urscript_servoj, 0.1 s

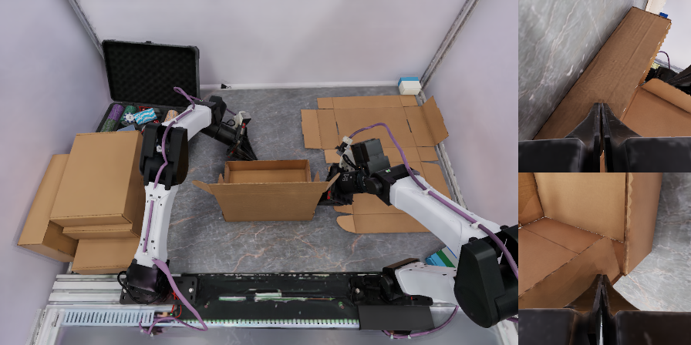R joints 18 74 42 -27 -29 34, 224 -122 106, 27 61 -75, -3 -77 -64, 0. L joints -14 146 115 -59 60 -9, 398 55 45, -20 -84 -50, 3 -51 86, 0. Camera -110 12 852, 49 3 -87, 1 -100 -3
servoj([0.3210, 1.2923, 0.7378, -0.4746, -0.5085, 0.6019]) # right
rq_move(255) # right
servoj([-0.2406, 2.5474, 2.0043, -1.0211, 1.0434, -0.1510]) # left
rq_move(255) # left

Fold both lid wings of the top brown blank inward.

servoj([0.3204, 1.2945, 0.7493, -0.4543, -0.5079, 0.6026]) # right
